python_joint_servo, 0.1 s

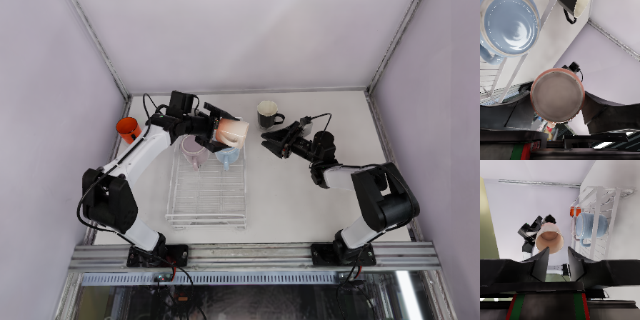R joints 18 90 32 57 -36 86, 334 -64 219, 59 80 -2, 4 -5 -100, 42. L joints -20 91 76 -31 34 -85, 343 52 249, 35 -72 -60, 63 -30 72, 84. Camera -180 -4 953, 51 3 -86, 0 -100 -4
right.servo_j([0.313, 1.568, 0.558, 0.990, -0.624, 1.503])
right.gripper.move(0.042)
left.servo_j([-0.348, 1.596, 1.318, -0.548, 0.592, -1.476])
left.gripper.move(0.084)

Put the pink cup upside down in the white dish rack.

right.servo_j([0.283, 1.601, 0.725, 0.663, -0.683, 1.210])
left.servo_j([-0.360, 1.502, 1.390, -0.786, 0.437, -1.268])
left.gripper.move(0.043)
